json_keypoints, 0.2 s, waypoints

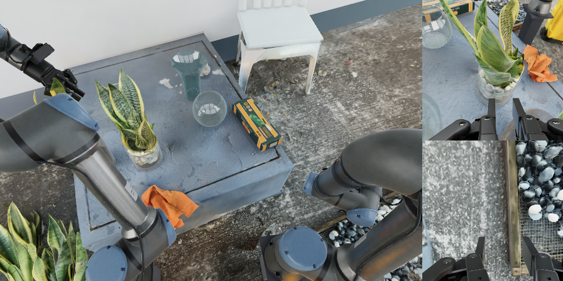R 184 -565 234, 1 -3 -100, -97 -23 0, 42. L 556 404 634, -30 -69 -66, -95 27 15, 20. Camera -104 -25 1251, 55 -3 -83, -10 -99 -3
{"right": {"points": [182.5, -561.5, 354.4, 213.9, -557.5, 234.6, 153.8, -571.9, 234.3]}, "left": {"points": [592.7, 486.6, 713.5, 537.2, 409.8, 637.2, 575.6, 398.8, 631.0]}}

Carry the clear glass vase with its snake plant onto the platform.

{"right": {"points": [136.0, -578.6, 296.4, 167.5, -573.4, 176.6, 106.6, -586.0, 176.2]}, "left": {"points": [586.6, 511.5, 650.3, 515.0, 445.9, 576.9, 550.3, 425.3, 572.4]}}
